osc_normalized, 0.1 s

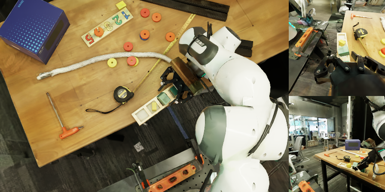R 415 -61 28, -18 74 -65, 97 24 0, 59. Camera 178 119 1277, 21 -9 -97, -39 -92 0

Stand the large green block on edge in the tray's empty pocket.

[0.000, 0.000, 0.000, 0.000, 0.000, 0.000, -0.44]
